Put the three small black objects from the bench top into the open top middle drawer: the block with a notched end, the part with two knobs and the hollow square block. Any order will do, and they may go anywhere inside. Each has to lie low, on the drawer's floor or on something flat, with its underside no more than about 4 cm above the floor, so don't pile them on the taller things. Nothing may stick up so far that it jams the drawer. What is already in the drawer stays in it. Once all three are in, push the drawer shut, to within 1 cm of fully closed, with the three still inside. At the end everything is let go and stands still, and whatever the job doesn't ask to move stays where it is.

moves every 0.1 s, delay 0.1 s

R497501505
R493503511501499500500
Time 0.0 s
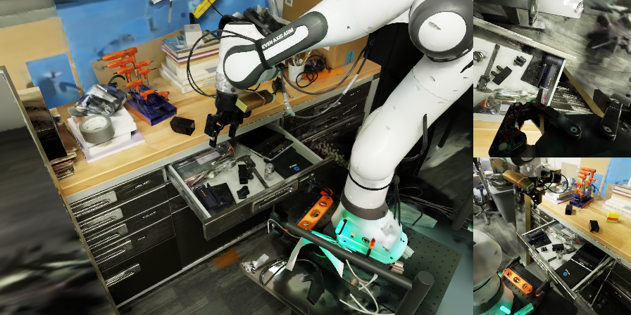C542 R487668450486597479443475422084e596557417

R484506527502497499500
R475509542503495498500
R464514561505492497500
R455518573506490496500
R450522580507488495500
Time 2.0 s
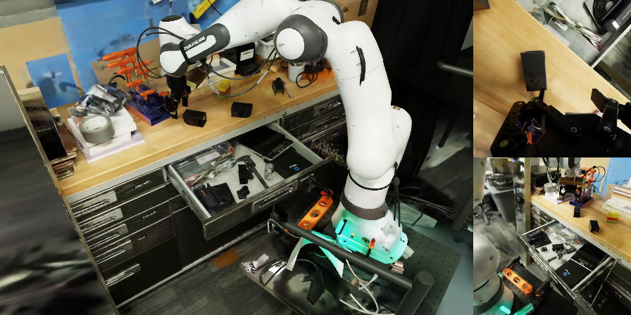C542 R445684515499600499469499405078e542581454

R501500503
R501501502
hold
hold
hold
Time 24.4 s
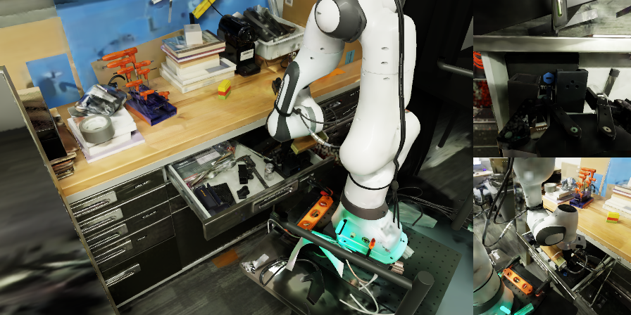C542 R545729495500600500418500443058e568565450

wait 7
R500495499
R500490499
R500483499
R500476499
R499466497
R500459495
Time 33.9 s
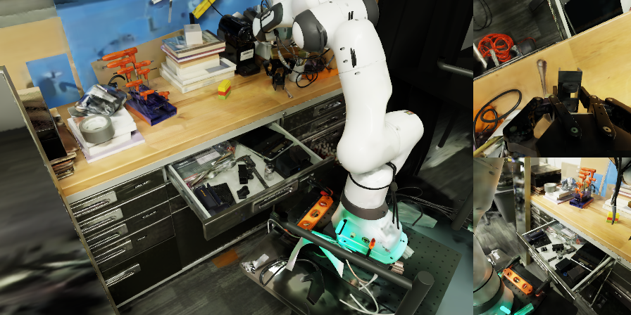C542 R538690583501600498402501481039e562583473

R482495410502494501490
R482494405502494502490
R483495404502493502490
R484496405502493502490
R484500408502492503490
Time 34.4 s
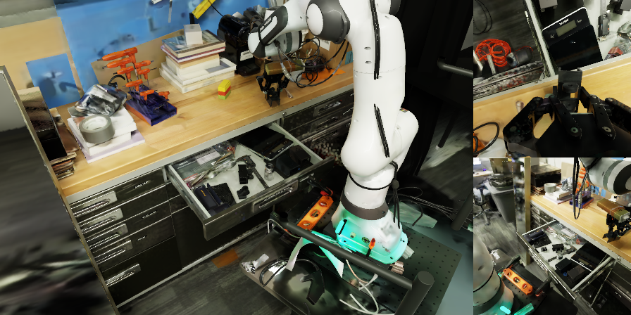C542 R531691552503600497404502471039e567568456

R483502410502492503490
R483505413503492503490
R483507415503492503490
R482508417503493503490
R481509419503494503490
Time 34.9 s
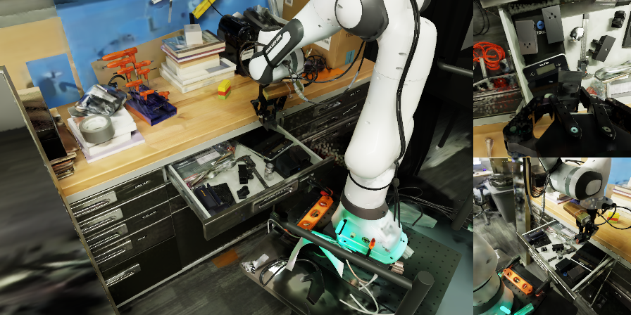C542 R526695517503600497409502458039e577560440

R481509420503494503490
R481509422503495503490
R482515430503496503490
R483521437503497503490
R486536457502499503490
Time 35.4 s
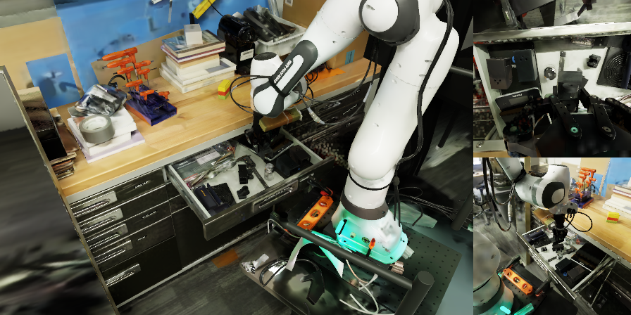C542 R520703485503600498414501449039e583558432

R488549474502501503490
R491559492502502502490
R491567502501504501490
R491563507500504501490
R490556508500504500490
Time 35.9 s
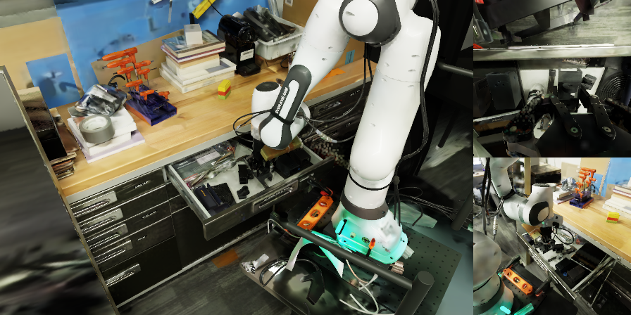C542 R520720473501600500415500447039e572560436

R489543511
R488533514
R487522516
R487516515
R488511515
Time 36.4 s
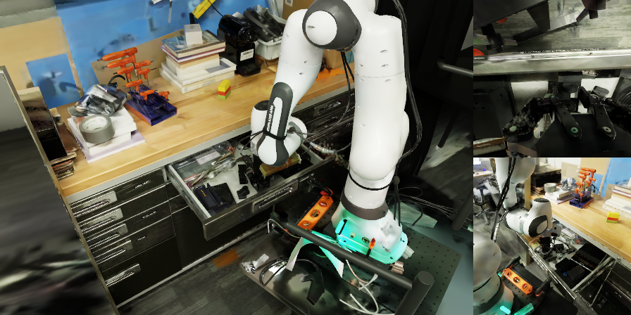C542 R521733471502600499415501448039e557567444

R489509514
R489509513
R489509513
R490509512
R490509512
R490509512500501502514
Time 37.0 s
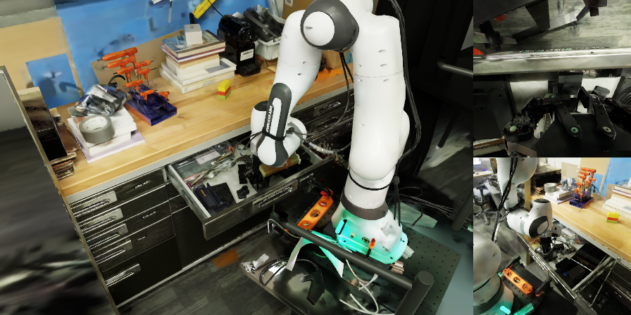C542 R520733472501600500415501448038e556568445

R491509511500501501511
R492508510500501501511
R493507508500501501506
R494505507
R496502505
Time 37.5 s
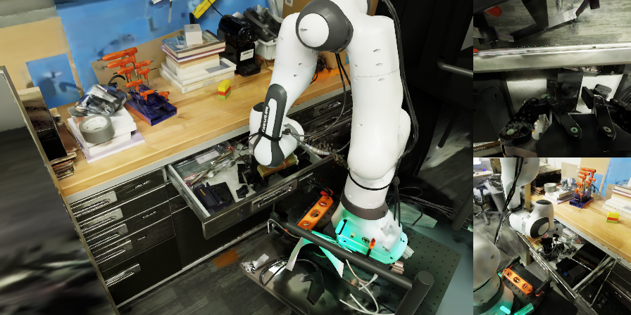C542 R518736474501600499414500449049e554570447

R499499503
R500497501
R501496499
R501497499
R501497499
R501497499
R501497499
R501497499
R501497499
R501497499
R502497498
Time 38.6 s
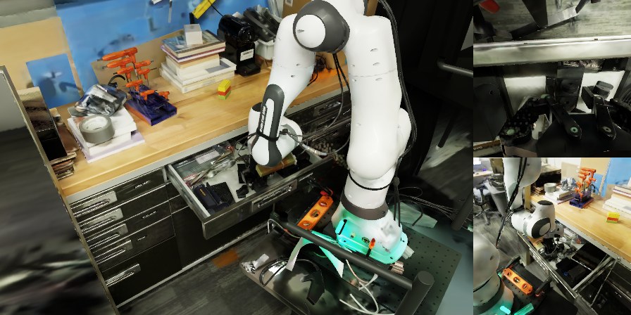C542 R517736475500600499414500449049e553571448

R502498498
R502499498
R502499498
hold
hold
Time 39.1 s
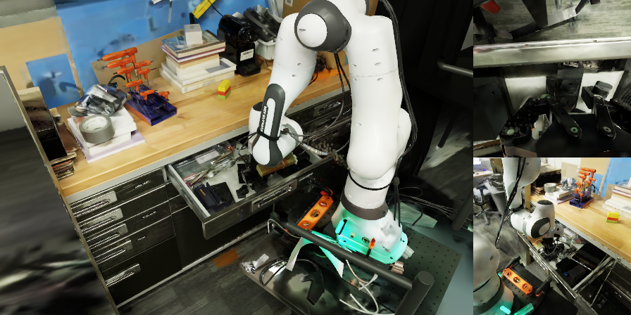C542 R518736475500600500414500449049e553570448

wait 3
R499496500
R499491500
R500484500
R501478500
R501474499
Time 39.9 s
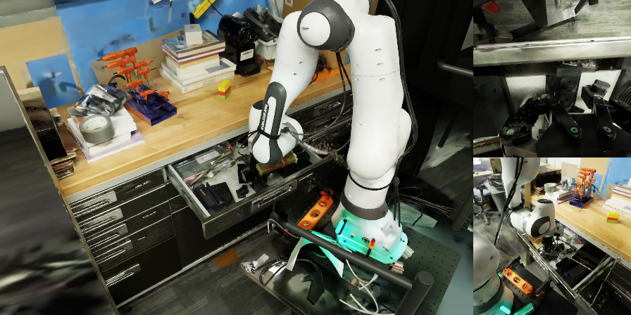C542 R517733475499600499414499449049e555569446

R502472499
R502466499
R502460498
R500457492501499499491
R499455485501499499491
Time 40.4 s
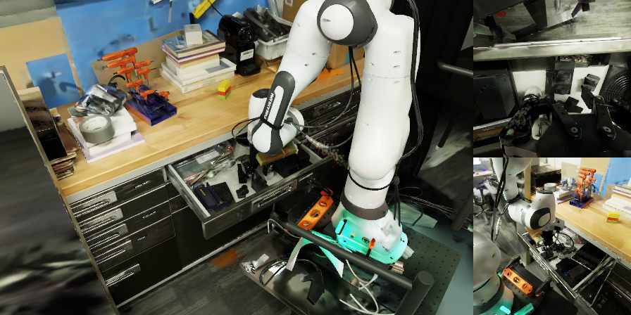C542 R517723475500600499414499448049e565563439

R494462465501499499481
R490470448501499500488
R486481432501498500476
R484490422502497499485
R484501425502498499472
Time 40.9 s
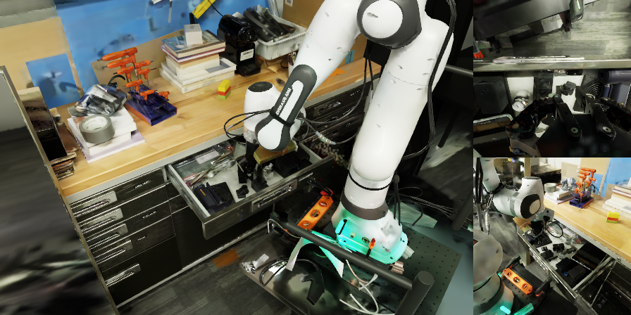C542 R513712459500600498417499445024e578558429

R484510432501498499481
R487525451501500500488
R487538467
R490551482
R492559491
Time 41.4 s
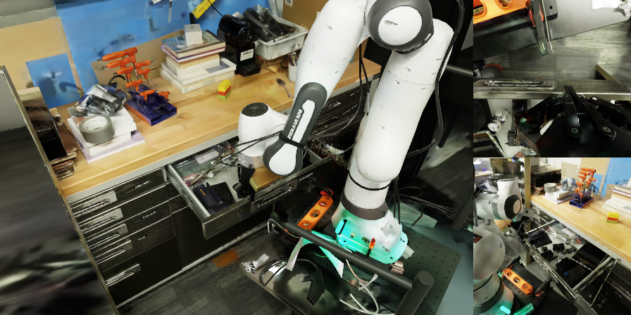C542 R510716438499600500419500442000e575559425

R492554495
R490547499
R488533500
R488522500
R489514500
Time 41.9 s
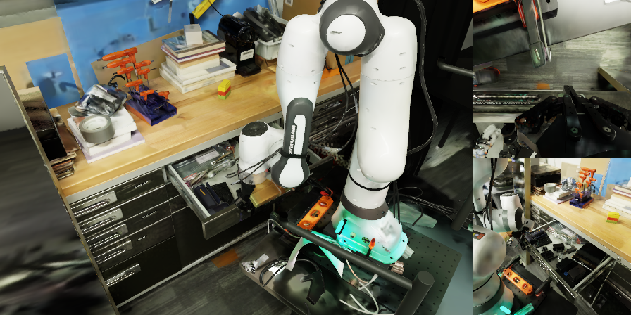C542 R510729436500600499418500442000e557564432

R490509500
R491507500
R492507500
R494507500
R496507500
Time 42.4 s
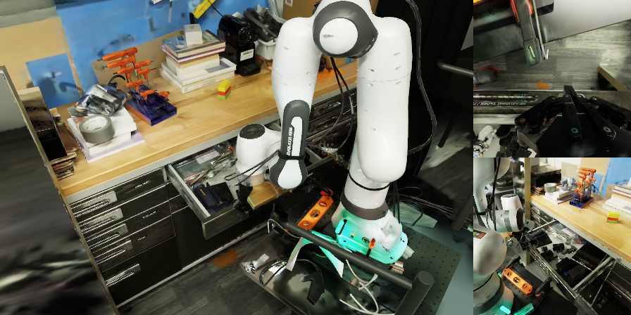C542 R508731436500600500418500443000e554566432

R498505500
R499502500
hold
hold
R500498500
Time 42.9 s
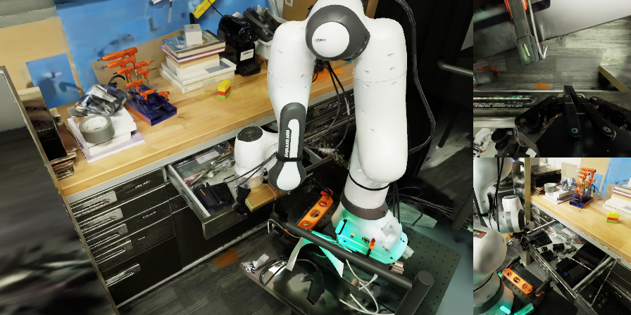C542 R507733436500600500418500443000e551567432

R501498500
R501498500
R501498500
R501498500
R501498500
R501498500
R501498500
R501498500
R501498500
R501498500
R501498500
R502498500
R502499499
R502499499
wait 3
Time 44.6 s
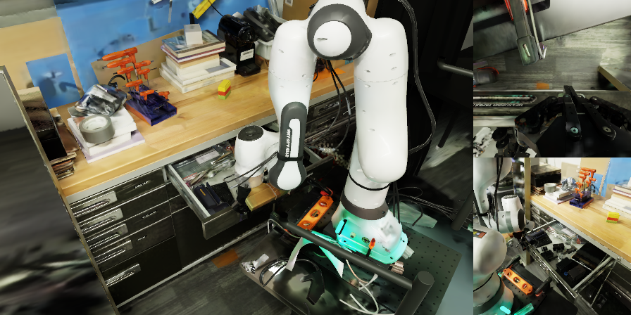C542 R508732436500600500418500443000e552567432

hold
R498501504
R495501509
R490501515
R486501521
R478501531501499504500
R473502537501498508500
R467503545502499511500
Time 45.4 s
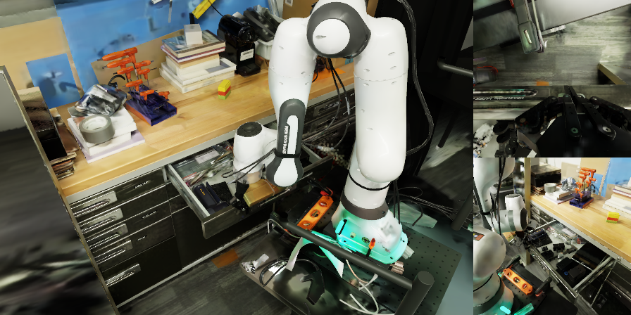C542 R505731440498600500417498444000e552567435

R463505551502499513500
R461507554503499512500
R461509555504498510500
R462511553506498509500
R463512551507498508500
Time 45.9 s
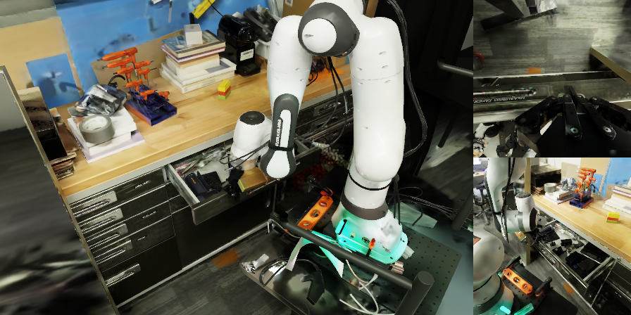C542 R495729455484599503418488445000e551569440

R464513549508498508500
R464514547509498508500
R465515546509498509500
R465515547510499509500
R467516547510499508500
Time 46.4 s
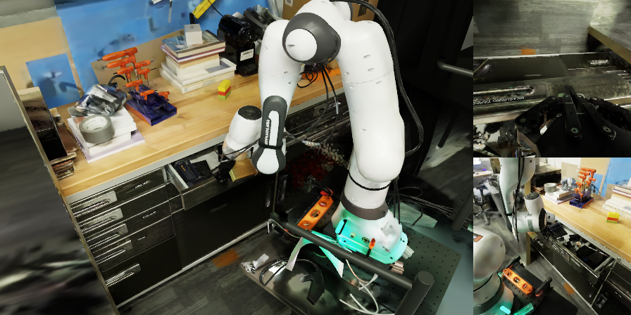C542 R483728471472595511419483443000e544574442

R467516548510499508500
R468515546509499507500
R470515545509499506500
R473515542508499505500
R475515540507499504500
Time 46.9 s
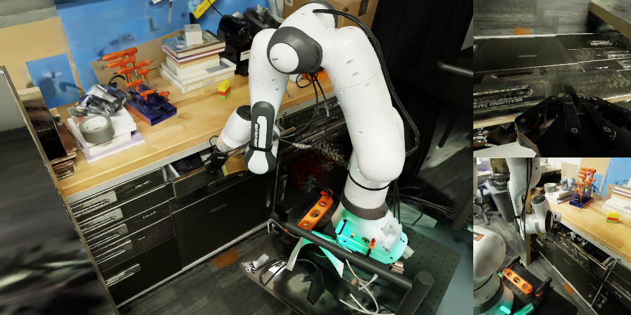C542 R473728485462591519421479443000e537581444

R478515537505499502500
R480514535504499500500
R482514531504498500500
R483515528503498499500
R485516524502498498500
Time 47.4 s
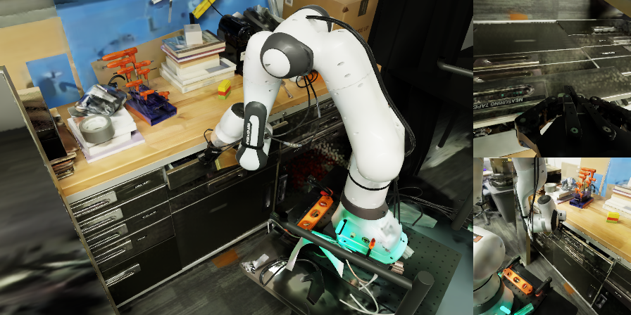C542 R466728495459588524421479442000e534585447

R487517520501498497500
R489516517501498497500
R491516514501497498500
R493516511501497498500
R495517509501497498500
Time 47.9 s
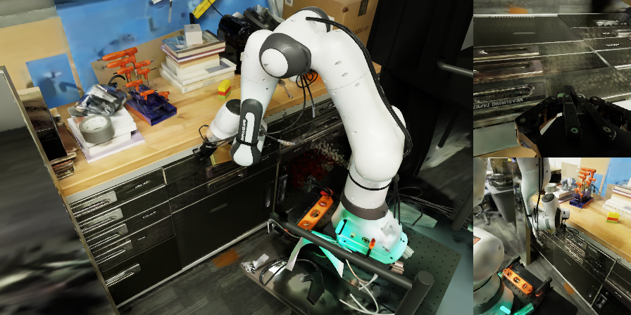C542 R462728501459588525421480443000e534586450

R497517507501497498500
R497517505501497498500
R498517504501498498500
R498516504501498498500
R498516504501498498500
